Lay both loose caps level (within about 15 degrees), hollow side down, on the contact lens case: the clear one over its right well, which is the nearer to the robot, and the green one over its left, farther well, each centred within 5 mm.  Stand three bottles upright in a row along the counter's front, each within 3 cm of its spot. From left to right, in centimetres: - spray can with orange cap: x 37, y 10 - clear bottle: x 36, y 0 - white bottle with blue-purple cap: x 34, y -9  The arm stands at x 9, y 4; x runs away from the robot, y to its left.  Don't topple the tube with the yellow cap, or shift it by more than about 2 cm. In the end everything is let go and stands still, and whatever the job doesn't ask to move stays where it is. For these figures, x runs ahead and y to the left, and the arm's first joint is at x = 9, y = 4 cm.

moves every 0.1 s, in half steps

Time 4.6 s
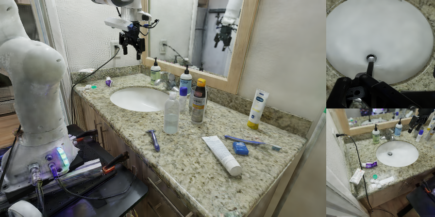C526 R462536473494598517420485558087e407439363

R492504506499502504460
R486508512498506506460
R464520529495512515463
R446528546491520522473
R418540571486528533482
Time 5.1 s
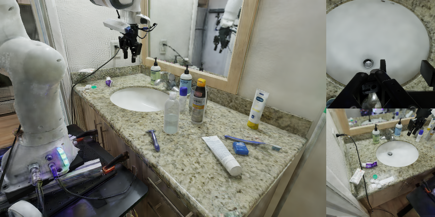C526 R457539475488598516425481563052e409439366

R401550591479534542492
R388558608473540548500
R383564617468542551500
R381568623464544552500
R381570625461544553500
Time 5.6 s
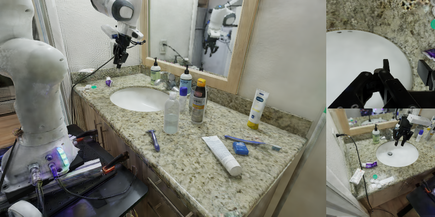C526 R435550492464593507449474582047e417441385

R378568626457542552500
R378568626455542551500
R381568623453538546500
R385568618453536544500
R398572597459528538500
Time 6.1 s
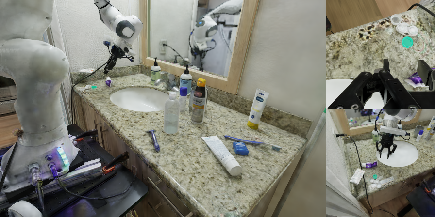C526 R413564511439579496477487597047e427453410

R410574575465522531500
R431570548474516524500
R445560529480510517500
R463538518486508511500
R475522513492506506500
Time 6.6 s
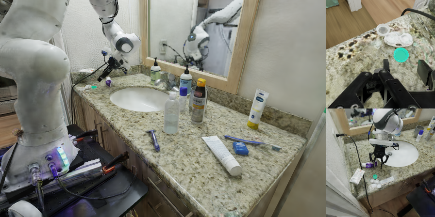C526 R401578516429570491486498599047e430464423

R485504514495504503500
R492496514
R494492513
R497492511
R495494509
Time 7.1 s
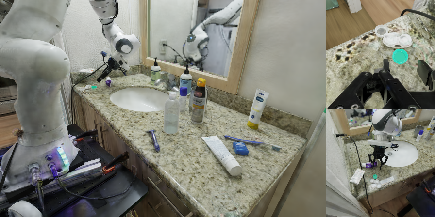C526 R400578517429570491486499599047e430465424

R495496509
R496498505
hold
hold
hold
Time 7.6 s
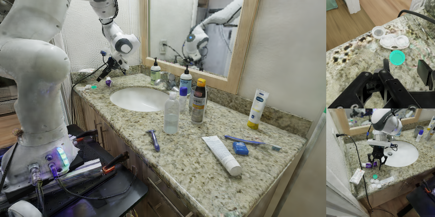C526 R399578518429570491487500599047e430466425

hold
hold
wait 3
R499504498
R494508498
R484520497
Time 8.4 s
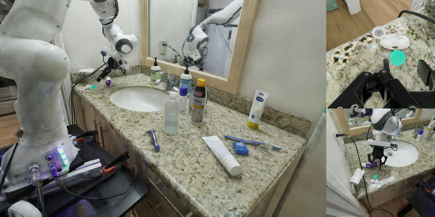C526 R399578518429569491487500599047e430466425

R474532496
R466544496
R461552497
R465552500
R467550498
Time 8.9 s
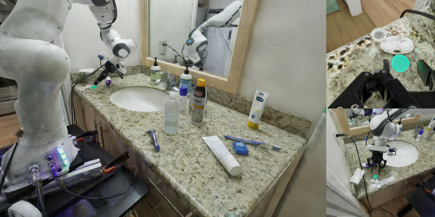C526 R394584518428568489487502599047e429469428

R473538498
R480528496
R489518497507500498500
R494512498507500498500
R497508497507500498500
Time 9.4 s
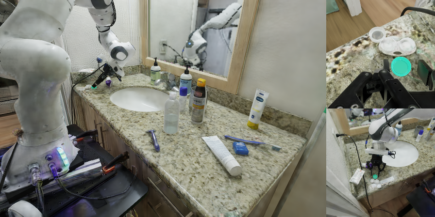C526 R391588518428568489487503599047e428470430

R497508497507500498500
R497508497507500498500
R497508497507500498500
R495506494
R498502493
R500498494
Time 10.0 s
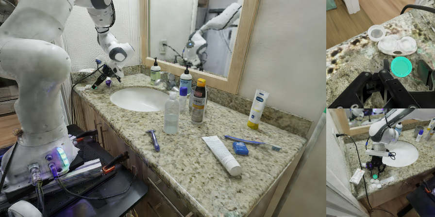C526 R390590518428569491487501599047e428470430

R504494495
R503492497
R503492497
R502494499
R501496498
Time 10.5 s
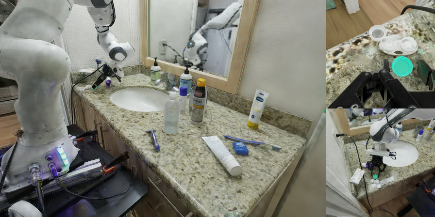C526 R391589517429569491488500599047e428469429

hold
hold
hold
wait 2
R499500502498500499460
R499500502498500499460
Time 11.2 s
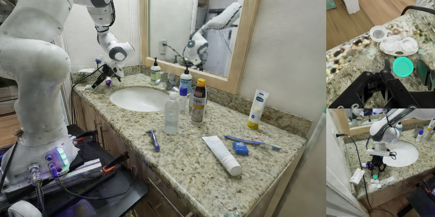C526 R391589517429569491488500599045e428469429

R499500502498500499460
R499500502498500499464
R499500502498500499470
R499500502498500499470
R499500502498500499470
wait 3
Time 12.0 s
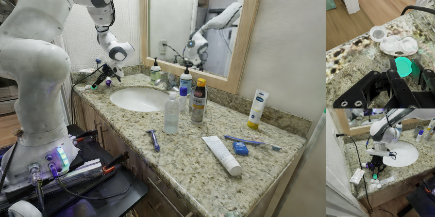C526 R391589517429569491488500599029e428469429

hold
R501492502
R504484501
R513460500510492503490
R520440498519486506490
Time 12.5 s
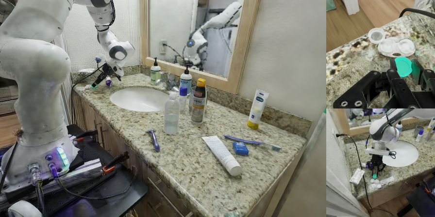C526 R391587518428569491488500599029e428469428

R530434490549466517490
R539436482576450525490
R539452476597440531490
R529474473578454526490
R524484470586452526490
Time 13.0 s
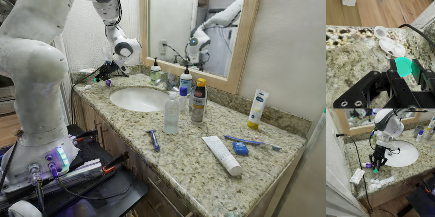C526 R397577517421562498464456582029e434465423

R517488470594452522490
R509488476584460519490
R514488473594456520490
R518490474603458519490
R515492479588466514490
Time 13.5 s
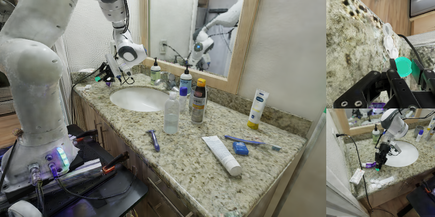C526 R400576514414551506454418535029e441465419

R519494479600466516490
R517496480607466513490
R511496485592472513490
R517500484603472512490
R517502484612474511490
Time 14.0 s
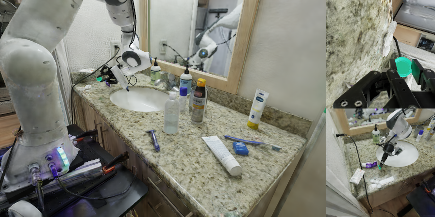C526 R404575511409539513459412475029e449467416

R514502489594480507490
R517506486605482507490
R516512488613484505490
R516516488624484504490
R513532491618490502490
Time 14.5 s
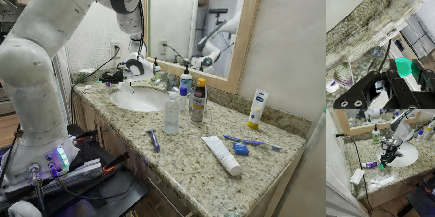C526 R407577509406526521468447422029e457472414

R510544495608494501490
R504554499593498503490
R499558504581500501490
R499548510562502502490
R501536517548504500490
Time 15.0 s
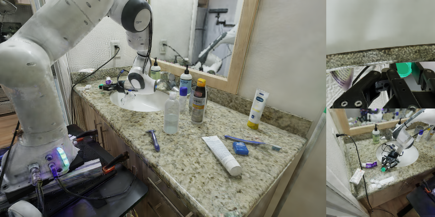C526 R407586506405513527471489405029e467483414

R505520518532504499490
R507508519521504498490e521526494
R508502515515504498490e515516492
R507502511511504497490
R508506509509504497490
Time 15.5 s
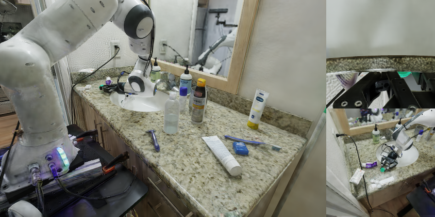C526 R407587508405510529471495405029e469487414

R507508506510502495490
R505508504507502496490
R503506503
R502504501
hold
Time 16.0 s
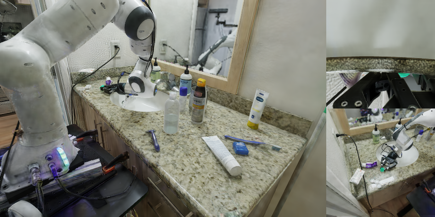C526 R408588509405510530469500405029e470488413

hold
hold
R500500500500500500519
R500500500500500500519
R500500500500500500519
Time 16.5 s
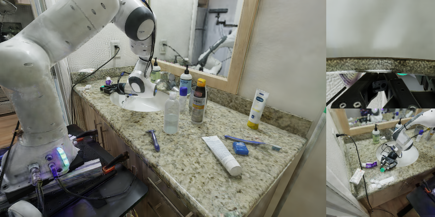C526 R408588509405510531469500405040e470488413

R500500500500500500513
hold
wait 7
R500498500495500496500
R500496500491500495500
R500490500479502485500
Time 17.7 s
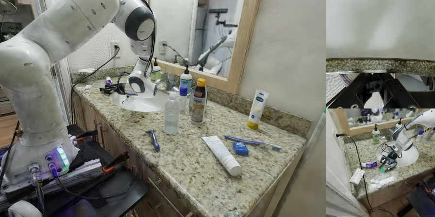C526 R408589509406511531469499405048e469487413

R498484499467504479500
R497476495450508466500
R493470488438510456500
R491470483428516447500
R490472478424522440500
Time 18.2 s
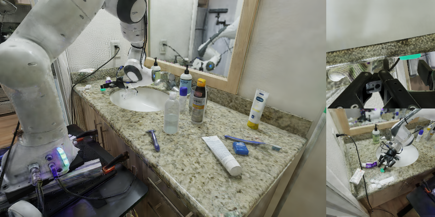C526 R409587512412536530461479410048e460474413

R493476475423528437500
R497482468423534435500
R505488468428540434500
R510490467432546434500
R513490471439552433500
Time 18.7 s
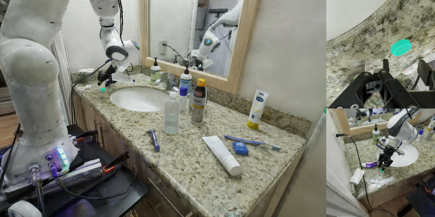C526 R407585511439577519434464434048e436457412

R513490472442556435500
R513490477451558435500
R513490479456560437500
R514490481468558440500
R513490483474556446500
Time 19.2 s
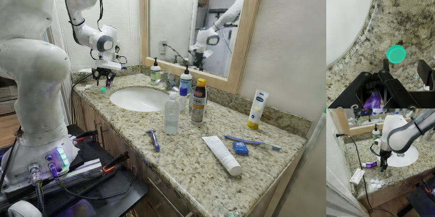C526 R407585510474596506410478463048e421452411

R512490487482548455500
R511490491486540462500
R513488491489530474500
R512488493491524481500
R512488493493518489500
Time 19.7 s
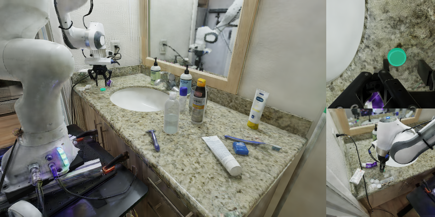C526 R407585509497600502401498484048e414452411

R512490493496514493500
R511492493495510494500
R509492492497508497500
R507492492497508497500
R504492493497506497500
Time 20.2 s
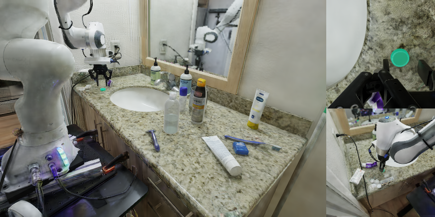C526 R409585509499600500401499487048e414452411

R502492494
R499494496
R501496498
hold
hold
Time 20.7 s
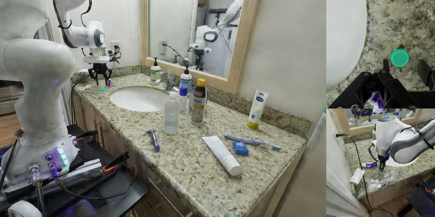C526 R409584508500600500401500489048e413451411

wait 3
R499508498
R501516498
R501528498
R500542500
R499544502
R501544504
R500532508
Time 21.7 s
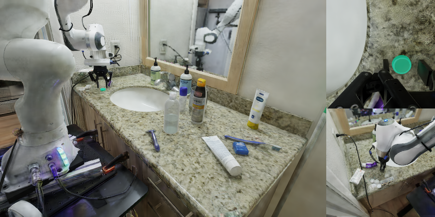C526 R409588507501600498401500488048e413452413

R499524510
R499516510
R497512511
R497512511
R497512511
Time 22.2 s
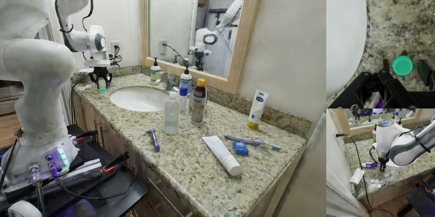C526 R409589507501600498401500488048e413453413

R498512508
R499510504
R499506502
hold
hold
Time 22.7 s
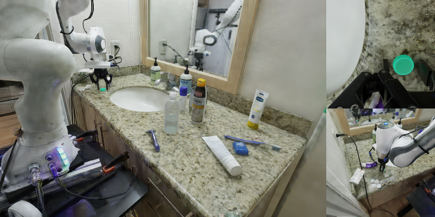C526 R409591508500600500401500489048e413454415

hold
hold
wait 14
R501500498500500500460
R501500498500500500460
R499500498500500500460
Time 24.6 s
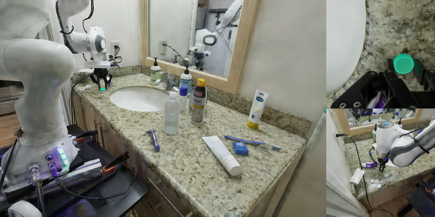C526 R409590509500600500401500489032e413454415

R499500498500500500464
R499500498500500500471
R501500496500500500471
R501500496500500500471
hold
hold
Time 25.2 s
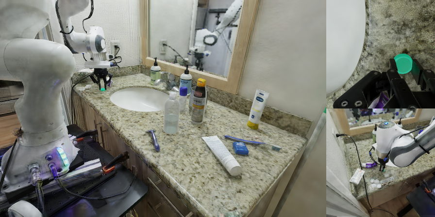C526 R409590508500600500401500489028e413453414

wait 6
R496494505
R492486506
R473470513
R457456518
R424462529
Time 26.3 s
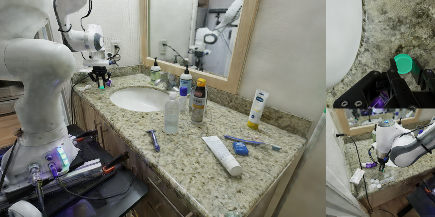C526 R406587509501600501401501489028e412453413

R398472540
R388490546
R389506548
R408520548493500502490
R425526546493500502490
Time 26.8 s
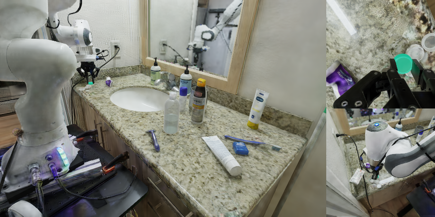C526 R389583514501600502401501488028e407453414

R450526541493500502490
R464522535
R478518525
R486514519
R489512515
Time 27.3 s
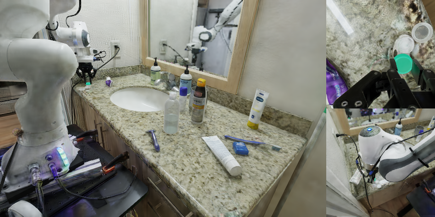C526 R383585518500600502401500488028e406457418

R490510512
R490510512
R490510512
R493508510
R498506506
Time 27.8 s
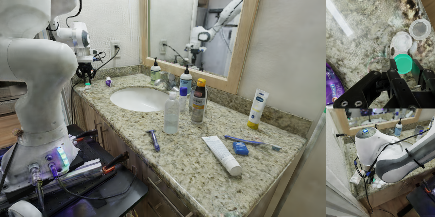C526 R382586519500600499401500488028e405458420

R501502502
hold
R503496497
R503494497
R501496496
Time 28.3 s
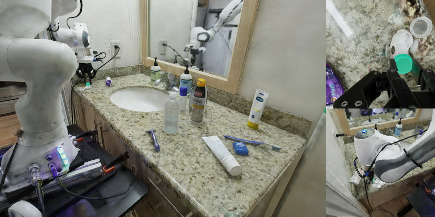C526 R382587520500600499401500488028e406459421

R501496496
R501496496
R501496496
R501496496
R501496496
R501496496
R501496496
R501498496
R501500496
R501502496
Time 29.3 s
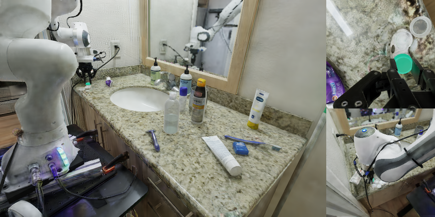C526 R382586520500600499401500488028e406459421

R501502496
R501502496
hold
hold
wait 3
R499500502502500501520
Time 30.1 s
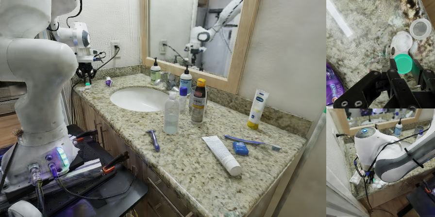C526 R382586519500600499401500488028e406459421

R499500502502500501519
R499500502502500501520
R499500502502500501513
hold
hold
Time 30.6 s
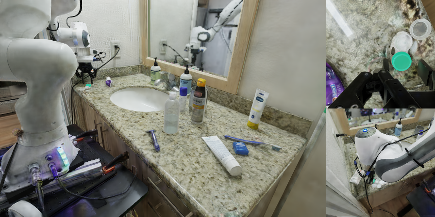C526 R382586519500600499401500488048e406458420

hold
hold
hold
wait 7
R500492500498504501500
R501484498498506501500
